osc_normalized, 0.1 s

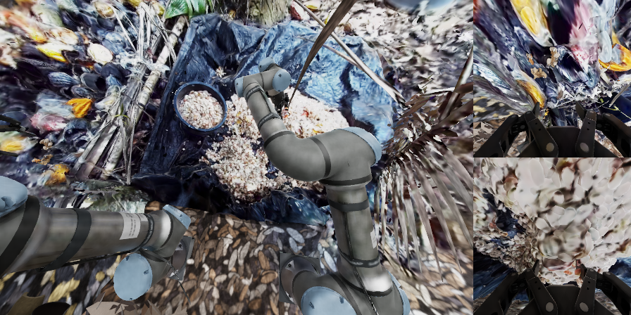R 799 -213 123, -18 -48 -86, 90 -43 5, 79. L 340 749 437, 10 -5 -99, 93 -34 11, 79. Camera 228 -40 803, 36 11 -93, 13 -99 -7

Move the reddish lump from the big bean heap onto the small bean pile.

[-0.001, -0.003, -0.005, 0.000, 0.000, 0.000, -0.82, 0.000, 0.000, 0.000, 0.000, 0.000, 0.000, -0.82]
